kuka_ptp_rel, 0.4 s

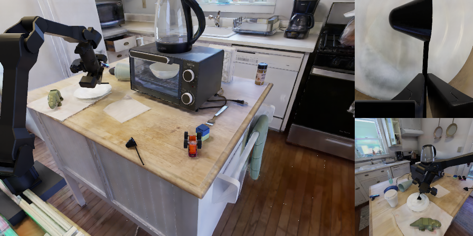R joints 23 124 106 -50 -6 -92, 463 212 69, 30 24 -92, 84 38 38, 2. Camera -83 -542 419, 71 44 -55, 51 -86 -2

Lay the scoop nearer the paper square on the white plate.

PTP_REL {A1 1.70, A2 2.11, A3 1.48, A4 0.47, A5 -0.02, A6 -1.34}
GRIP(0.0)
